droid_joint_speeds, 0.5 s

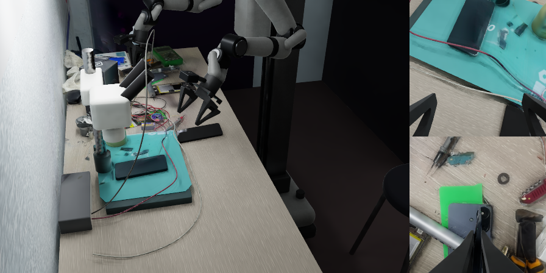R joints 7 21 -22 -122 -15 81 -29, 463 -113 81, 30 19 -94, 52 -85 -1, 8. L joints 39 13 39 -141 21 61 -7, 370 418 131, 66 26 -71, 37 -93 0, 89. Torso joints 704. Base. Camera 643 1610 830, -22 -82 -53, -97 26 0

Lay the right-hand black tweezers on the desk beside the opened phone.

[0.00, 0.14, -0.38, -0.09, -0.02, -0.10, 0.00, 1.00, 0.00, 0.00, 0.00, 0.00, 0.00, 0.00, 0.00, 0.01, 0.000, 0.000, 0.000, 0.000]
